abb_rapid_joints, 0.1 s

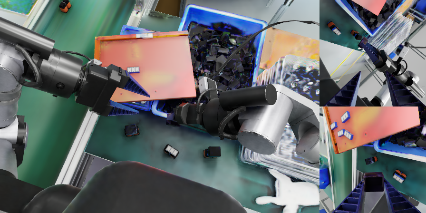R joints -75 -65 60 -122 -95 56 -25, 313 -3 224, 9 59 -80, 14 -81 -57, 41. L joints -28 47 15 -130 103 92 -16, 298 88 338, 16 -80 -58, 71 -32 63, 53. Camera 143 -10 835, 30 10 -95, 30 -95 0
T_ROB_R: MoveAbsJ [-75.2,-64.9,59.6,-122.2,-95.1,55.6,-25.4], vmax, fine, tool0;
T_ROB_R: g_MoveTo 41.4;
T_ROB_L: MoveAbsJ [-28.0,46.5,15.2,-129.8,103.0,91.6,-16.2], vmax, fine, tool0;
T_ROB_L: g_MoveTo 52.8;

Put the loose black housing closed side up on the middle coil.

T_ROB_R: g_MoveTo 29.0;
T_ROB_L: MoveAbsJ [-28.1,45.8,13.8,-129.6,101.7,91.7,-3.3], vmax, fine, tool0;
T_ROB_L: g_MoveTo 53.0;
